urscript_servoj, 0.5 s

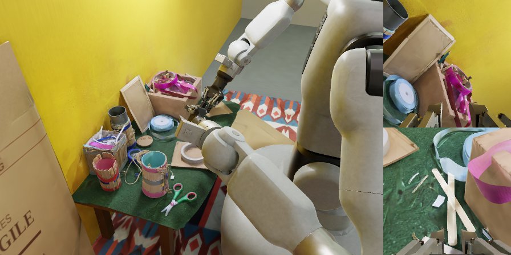R joints 14 22 -98 88 59 9 -24, 448 -262 18, 34 62 -71, 87 -49 0, 18. L joints 73 -42 -9 -127 -99 21 -13, 417 19 227, 60 -75 -29, -25 -51 82, 31. Camera 136 758 789, 26 -74 -62, -95 -33 0
servoj([0.2377, 0.3887, -1.7136, 1.5272, 1.0356, 0.1650, -0.4182]) # right
rq_move(209) # right
servoj([1.2772, -0.7405, -0.1645, -2.2164, -1.7365, 0.3634, -0.2199]) # left
rq_move(178) # left

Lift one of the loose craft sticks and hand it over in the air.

servoj([0.2159, 0.4135, -1.7138, 1.5076, 1.0422, 0.1793, -0.4007]) # right
rq_move(211) # right
rq_move(179) # left
